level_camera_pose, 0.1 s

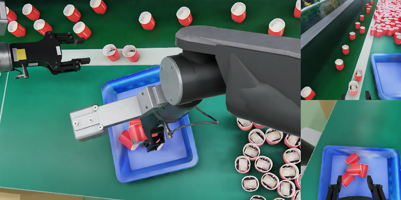R -182 620 115, -50 87 -8, -24 -5 97, 53. L -322 621 287, 79 57 22, 27 0 -96, 44. Camera 707, -25 93 25, 97 26 0
R454655279450587492476495597053 L420655322579557522527500404044

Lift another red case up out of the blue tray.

R454655279451587493476495597052
